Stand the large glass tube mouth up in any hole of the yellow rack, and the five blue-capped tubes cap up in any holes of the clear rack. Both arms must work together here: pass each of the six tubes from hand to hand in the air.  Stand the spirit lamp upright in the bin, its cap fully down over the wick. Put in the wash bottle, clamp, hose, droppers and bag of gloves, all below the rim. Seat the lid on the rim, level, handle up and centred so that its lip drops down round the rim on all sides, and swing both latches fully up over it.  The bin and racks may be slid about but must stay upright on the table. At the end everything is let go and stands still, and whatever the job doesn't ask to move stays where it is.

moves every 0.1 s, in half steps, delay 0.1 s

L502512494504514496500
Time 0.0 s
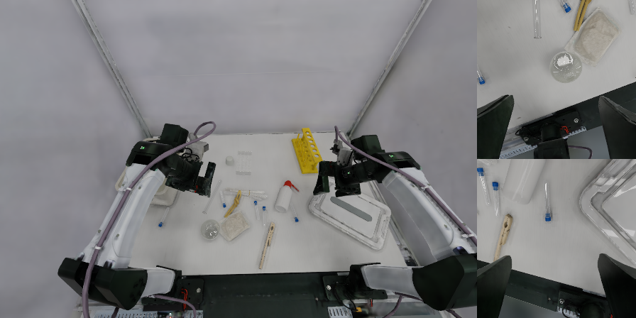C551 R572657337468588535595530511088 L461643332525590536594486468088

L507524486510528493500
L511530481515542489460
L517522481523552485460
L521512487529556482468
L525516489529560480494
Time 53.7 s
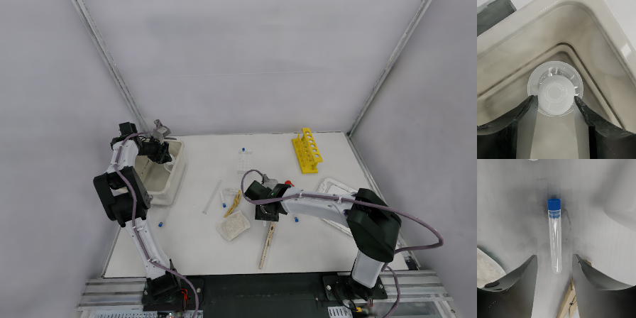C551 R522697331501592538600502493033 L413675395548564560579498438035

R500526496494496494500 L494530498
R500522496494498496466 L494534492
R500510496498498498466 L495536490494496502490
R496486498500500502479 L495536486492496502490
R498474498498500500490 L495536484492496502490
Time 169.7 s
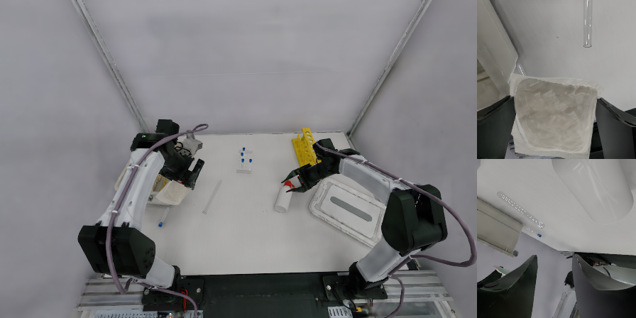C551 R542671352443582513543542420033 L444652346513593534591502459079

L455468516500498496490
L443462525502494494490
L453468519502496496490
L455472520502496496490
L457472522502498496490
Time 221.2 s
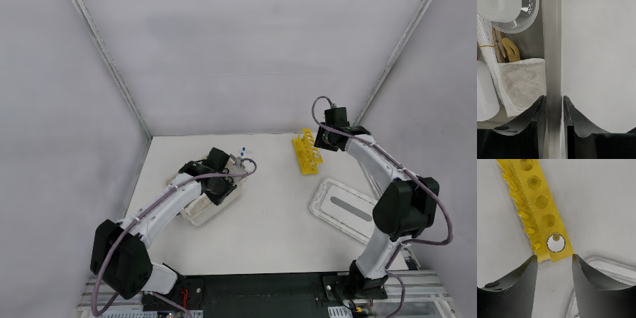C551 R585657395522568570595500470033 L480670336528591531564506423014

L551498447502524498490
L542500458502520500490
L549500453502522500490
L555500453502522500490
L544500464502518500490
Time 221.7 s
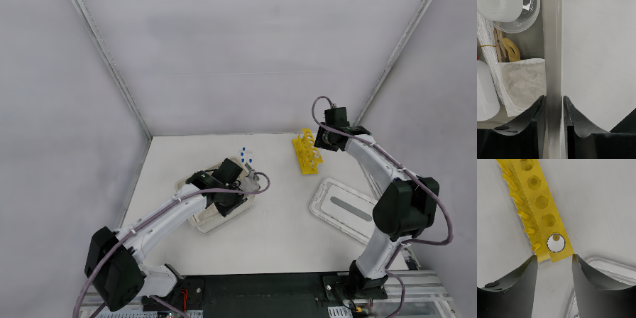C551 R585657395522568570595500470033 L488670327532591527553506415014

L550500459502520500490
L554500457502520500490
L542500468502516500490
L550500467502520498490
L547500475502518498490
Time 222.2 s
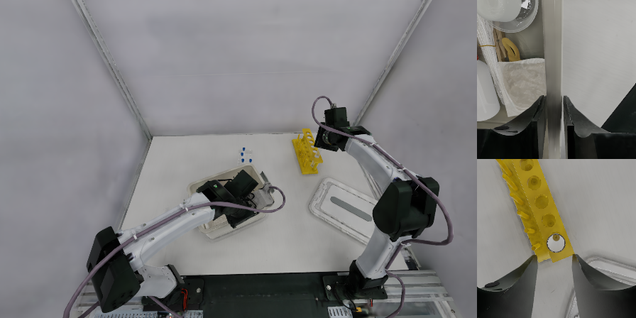C551 R585657395522568570595500470033 L498670317535591522541506409014

L549500477502518498490
L553500477504518498490
L551500485504516498490
L546500495504512498490
L544498502504510498490
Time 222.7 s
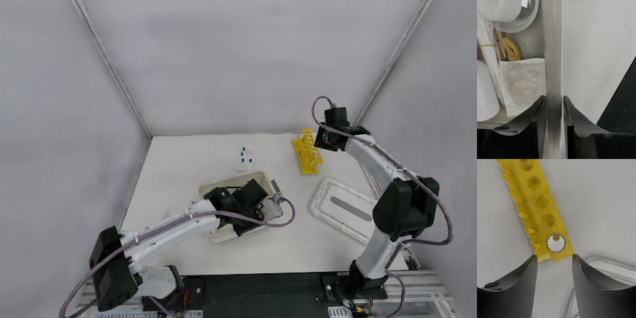C551 R585657395522568570595500470033 L503670310537591518531506405014

L542496504502508498490
L544494504502508498490
L542494502502510498490
L542496502502510498490
L538496502502508498490
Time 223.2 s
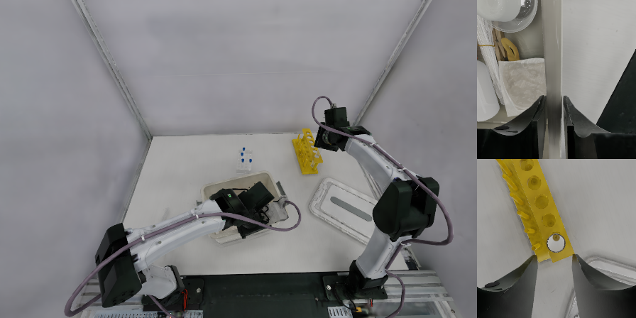C551 R585657395522568570595500470033 L507670309538591517527506404014

L532494506502506498490
L528496508502506498490
L526496507502506496490
L526494507502506496490
L526496507502504496490
L524496507502504496490
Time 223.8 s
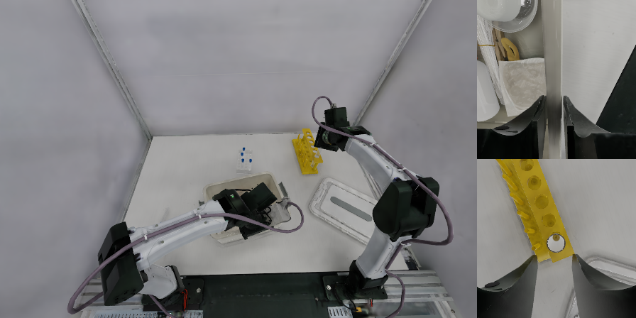C551 R585657395522568570595500470033 L509670308538591516526506404014

L518496507
L512496505
L508496504
L508496504
L508496504
L506496504
L506496504
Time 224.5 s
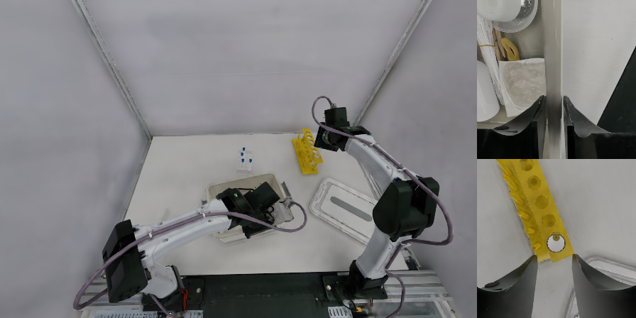C551 R585657395522568570595500470033 L511670309538591516525506403014

L504496502
L504496502
L504496502
L502496502
hold
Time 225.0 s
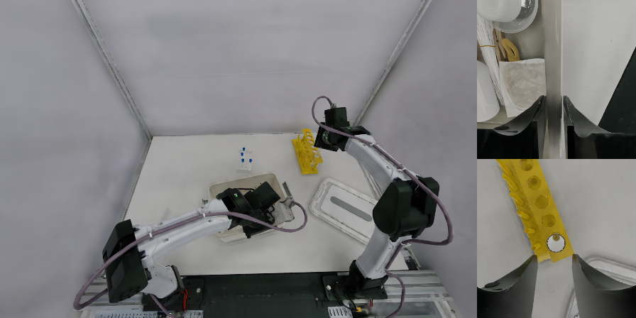C551 R585657395522568570595500470033 L511670309539591516524506403014

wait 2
L500498502502500500523
L500498502502500500523
L498498500500500502521
L481514489495498510500
L469524482491498516500
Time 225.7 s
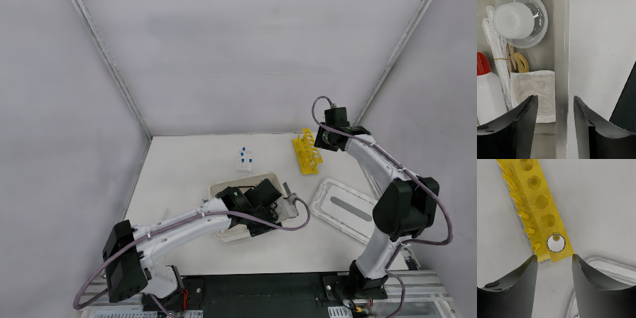C551 R585657395522568570595500470033 L515667312545587519523509403035

L469526482491498516500
L471524482491498514500
L475476485491498512500
L481430489494498508500
L457394488496484504500
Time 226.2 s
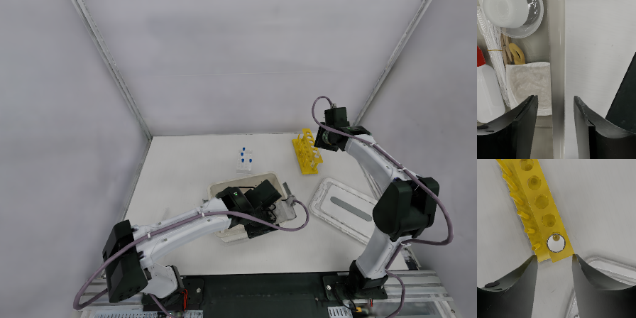C551 R585657395522568570595500470033 L512667310540590517523508403035

L437376488500470496500
L403420487496464500500
L386450490494462502500
L388470506494462500500
L419490508494470502500
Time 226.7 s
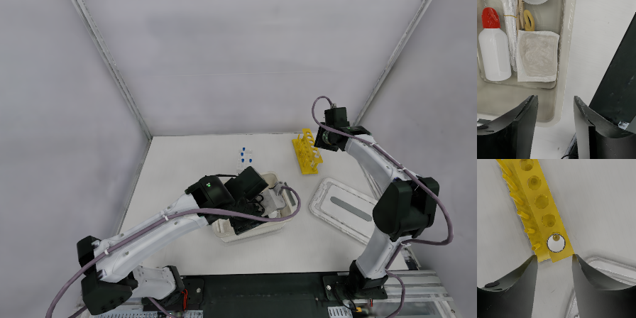C551 R585657395522568570595500470033 L501648308541588523535508407035

L421510508494474504495
L421520510492474504495
L409522515494470502500
L425514512496476500500
L433514510496482496500
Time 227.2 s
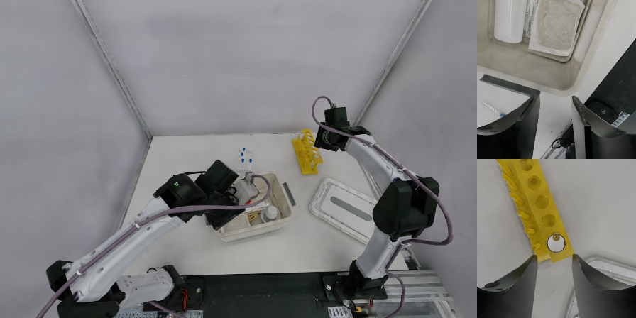C551 R585657395522568570595500470033 L484648311535589530553508416031

L433520512496484496500
L421528518494480496500
L437522515496486498500
L443522513496488496500
L443526515496490496500
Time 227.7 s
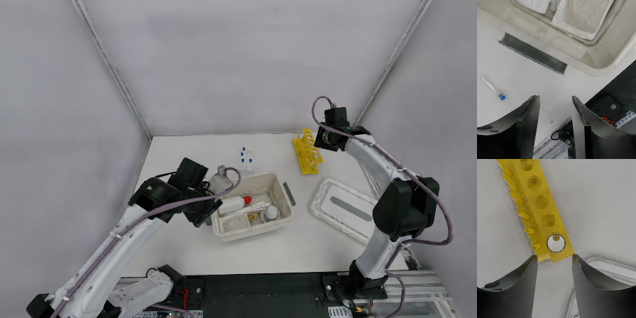C551 R585657395522568570595500470033 L468650314530588536566508425031

L429534518496484494500
L443528519498488494500
L449526521500490492500
L448528527502490492500
L438536533502486492500
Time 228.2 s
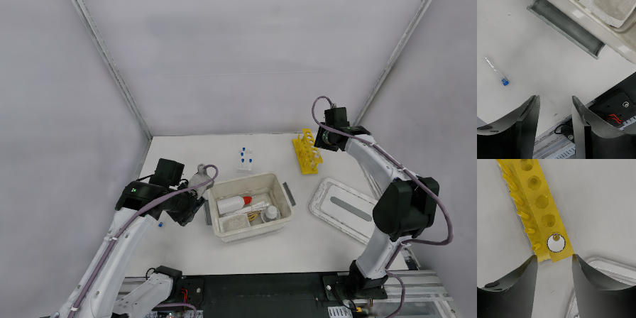C551 R585657395522568570595500470033 L455655316525589537575506435031

L448528531504488492500
L452530533506492492500
L450534537506492492500
L438544543505486490500
L448536539504488492500
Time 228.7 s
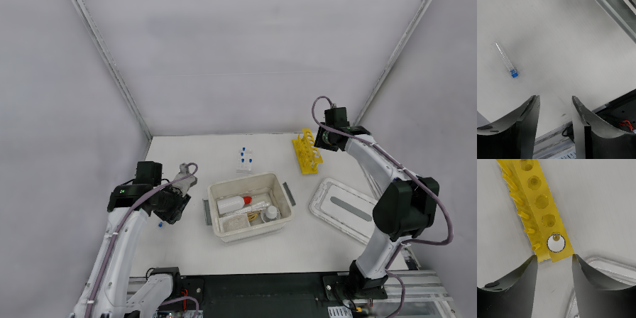C551 R585657395522568570595500470033 L442660319521589540584505445031

L452538541506490492500
L452540543508488492500
L441550545507484490500
L450544539506486492500
L454548543506486492500
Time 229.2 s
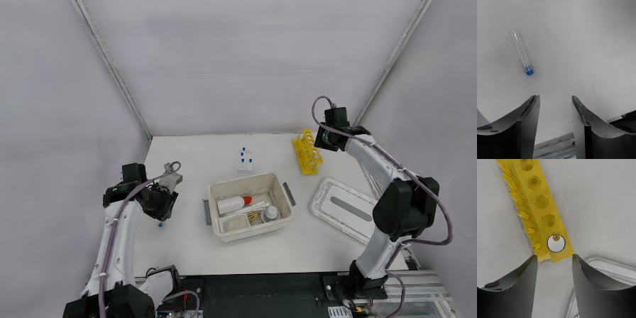C551 R585657395522568570595500470033 L430668324517589542590503457031

L455552548508486492500
L447560549508482492500
L454554541508482492500
L468548540510484495500
L480542539510486495500
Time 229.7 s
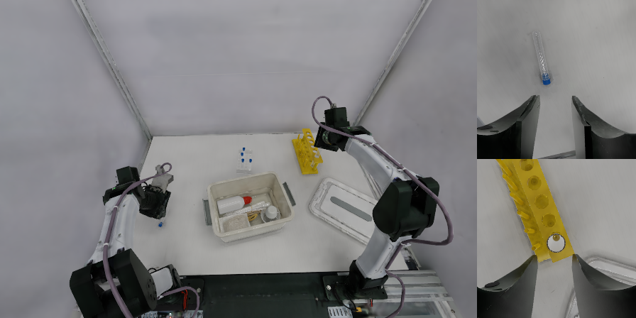C551 R585657395522568570595500470033 L421678329513589543594502467031

L484542537508486492500
L486542531506484492500
L487536525506484492500
L489530521506486494500
L487526519504486494500
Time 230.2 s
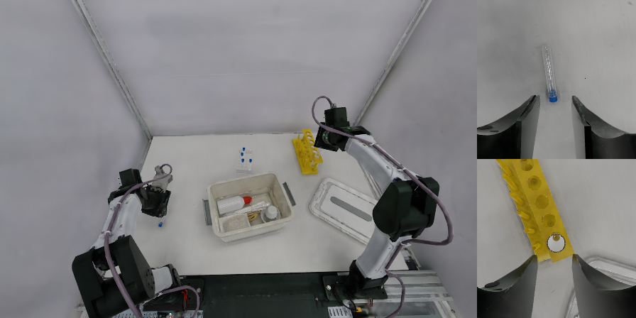C551 R585657395522568570595500470033 L419684333512588546596502472031

L487526517504486494500
L487528515502488494500
L487528511502488494500
L489524509502488496500
L492518506502490496500
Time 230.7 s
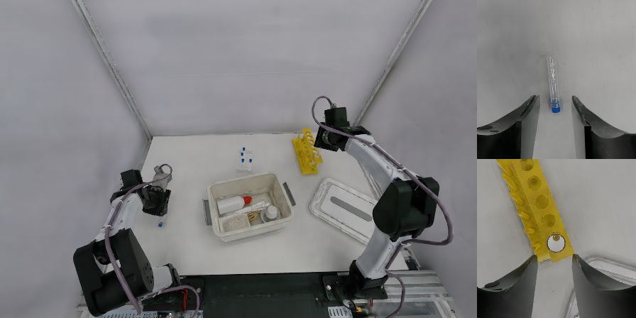C551 R585657395522568570595500470033 L417687335511587548597502475031

L492514506500492496500
L494512504500492496500
L494512504500492496500
L494510504502492496500
L494510502500494496500
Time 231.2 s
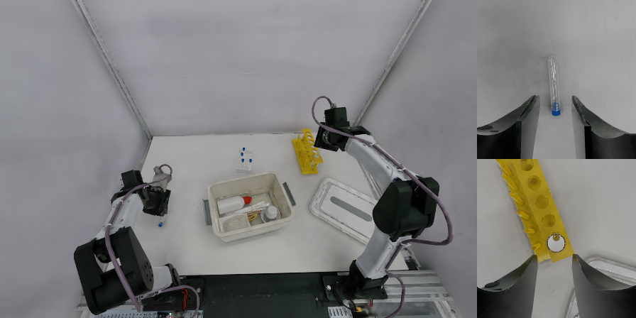C551 R585657395522568570595500470033 L417688336510587549597502477031

L496508500
hold
hold
L504498502
L504498502
